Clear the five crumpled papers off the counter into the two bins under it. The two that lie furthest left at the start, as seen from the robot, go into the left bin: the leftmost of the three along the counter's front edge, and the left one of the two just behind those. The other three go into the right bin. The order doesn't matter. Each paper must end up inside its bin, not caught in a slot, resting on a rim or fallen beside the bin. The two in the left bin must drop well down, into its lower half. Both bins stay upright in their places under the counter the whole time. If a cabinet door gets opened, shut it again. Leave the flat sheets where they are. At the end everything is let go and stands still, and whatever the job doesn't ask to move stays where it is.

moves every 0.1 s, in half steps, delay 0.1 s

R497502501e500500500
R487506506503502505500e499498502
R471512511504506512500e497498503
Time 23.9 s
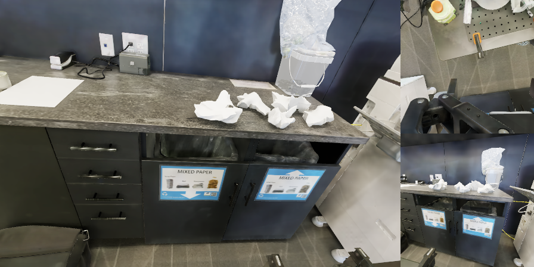C533 R603526312517597482402519510088e597463206

R451520521506512521500e496494507
R433528530507518528500e494492511
R421532541509524535500e490490516
R409532550510530539500e489486520
R404528560510538546500e485484525
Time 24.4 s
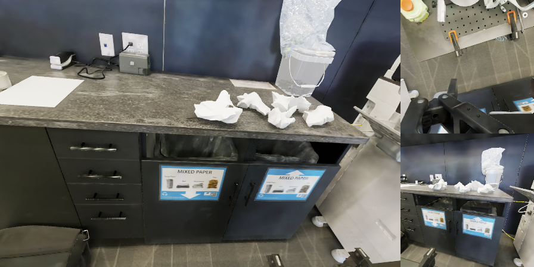C533 R591530316500599485402503518088e596463207

R399522569509546549500e485482527
R400516578509552554500e484480528
R404508586507560555500e485480531
R413500595505566559500e485480531
R428494602503572560500e485480533
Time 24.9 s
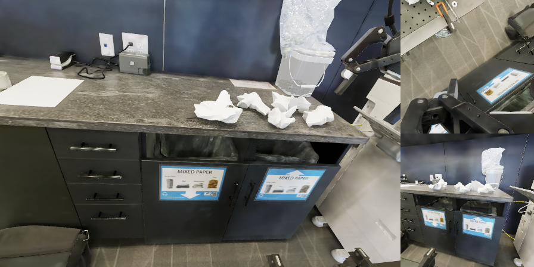C533 R571533328464593497416469544088e594460210

R446488610499578561500e485480533
R468486614496584562500e486480535
R492486618492588561500e486482535
R518490616488592559500e488482536
R543498611484594560500e488482536
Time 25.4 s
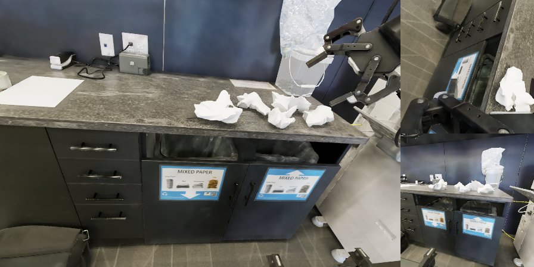C533 R561530346437574521459444572088e593458215

R564506604480596559500e490482537
R583518591476596557500e490484537
R598528578475594555500e492484535
R608538562473592554500e493486533
R613548547472588552500e493486533
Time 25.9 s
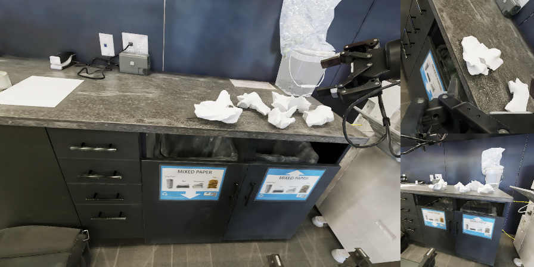C533 R572530365436553556530450581088e591455220

R614554530471582547500e494488532
R611560516473578544500e494488532
R602560505473572542500e495490528
R590560497476564538500e495490526
R579556491478556533500e496492524
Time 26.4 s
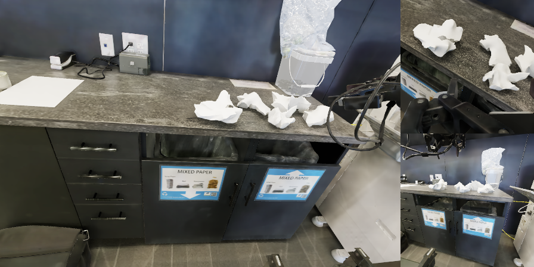C533 R594541370459547578582481555088e590453225

R565548488480546527500e497492522
R552538490485536520500e496494518
R536526493489526515500e497496514
R522516497493516508500e498496512
R515508501496510505500
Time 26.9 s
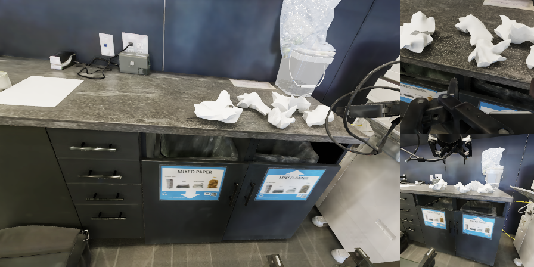C533 R604548368471549582594498535088e590452227

R509506503497508503500
R509504503497506503500
R508504503497506503500
R508504503497506501500
R505504504
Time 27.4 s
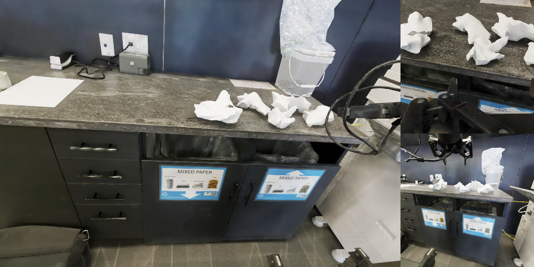C533 R605549368472550582595499532088e590452227

R503502503
R503500505
R503498505
R503496505
R501496504
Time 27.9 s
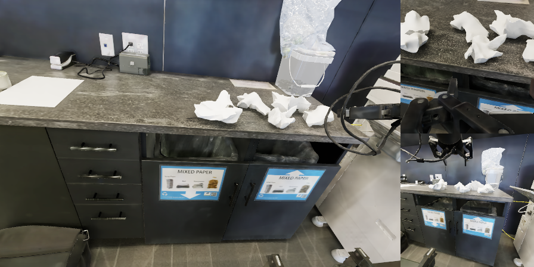C533 R605549368474550582595500531088e590452228

R501498503
hold
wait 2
R513508519499502502500
R526514536499506504500
R540524558498510506500
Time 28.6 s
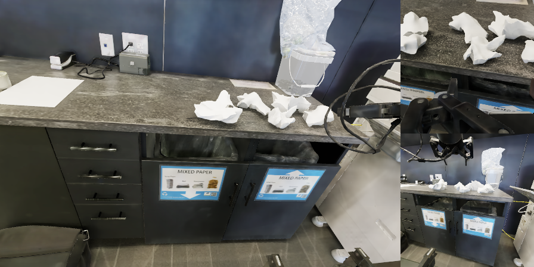C533 R606549369474550583596500529088e590451230

R550534572496512507500
R552540579496512507500
R554544584496512507500
R555544588496512507500
R555542588497512508500
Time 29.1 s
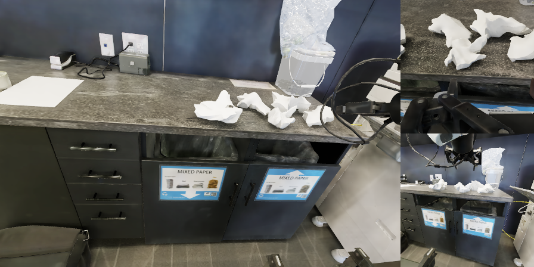C533 R614554380480551583598507519088e593448247

R557540589497514508500
R559538587497514508500
R560536586497516508500
R562536586497516508500
R564536585497518509500
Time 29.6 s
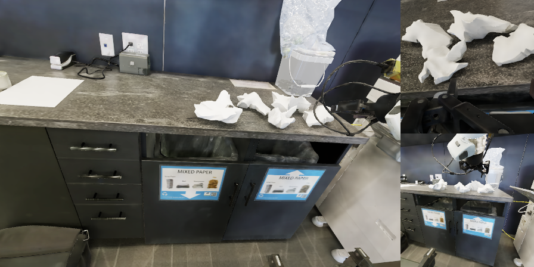C533 R623561394485553584599514509088e599449267

R565534583497520509500
R567534584496522513500
R563532582497522516500
R559528577497522514500
R549520561497518509500
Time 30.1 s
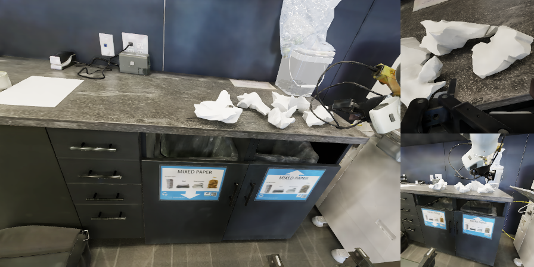C533 R633567408491553584597523496088e605453283

R542514552497516509500
R538508544499514510500
R533502539499512508500
R532500532500510506500
R527498526501510504500
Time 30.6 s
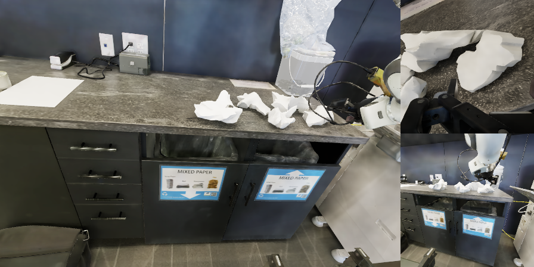C533 R639572417494554584594531487088e609458293

R524496523501508504500
R521494520499508502500
R521494520499506502500
R521492520499506502500
R516492516
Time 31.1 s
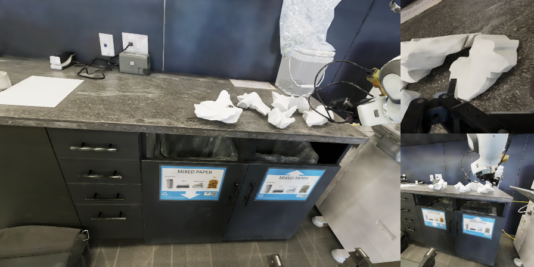C533 R642574420496555583592534482088e610460296

R513490511
R510488508
R509486505
R508486503
R506486500
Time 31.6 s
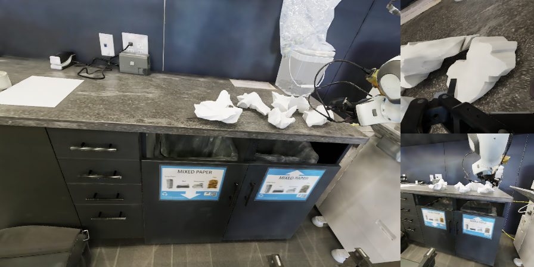C533 R643574422497555583591535480088e611461298

R506486500
R503488499
R501492498
R497494497
R497494497
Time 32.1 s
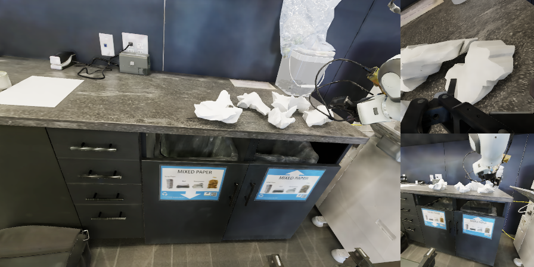C533 R644573423498555584592535480088e611461298

R495494496
R495496496
R495498496
R496500494
R497502495
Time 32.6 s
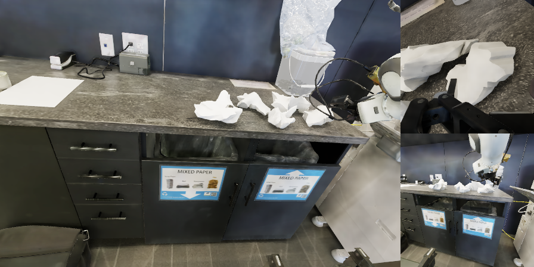C533 R644572423498555584592534481088e611461297

R498502493
R499502496
R499500496
hold
hold
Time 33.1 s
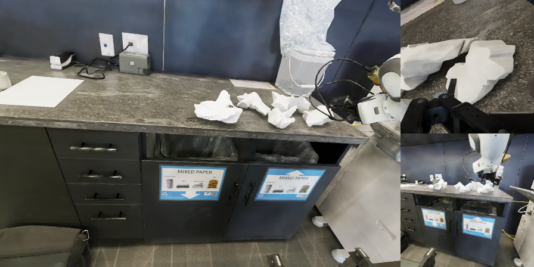C533 R644573422498555583592534480088e610461297

hold
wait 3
R500512519495504503500
R501522536489508502500
R503532554480512502500
R504540569478514501500
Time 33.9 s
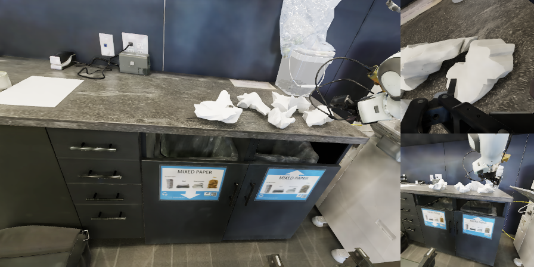C533 R644573422498557582591535478088e610461298

R505540565483512501500
R509546562489510501500
R513548555494506500500
R515546549496504499500
R514540545
